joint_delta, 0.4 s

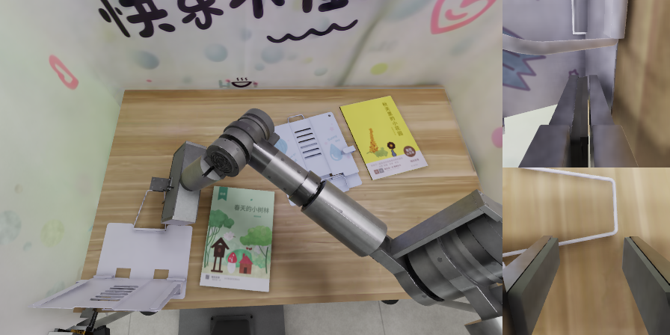R joints 161 -101 -155 -46 73 71 -35, 483 119 52, 5 50 -86, 99 -11 0, 31. L joints -25 -113 116 -123 6 -7 119, 272 267 14, 95 -7 -31, -31 2 -95, 0. Camera 331 -49 640, 35 -5 -94, -4 -100 4

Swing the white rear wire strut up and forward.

R497487529524480515482499 L502496502493503518500500
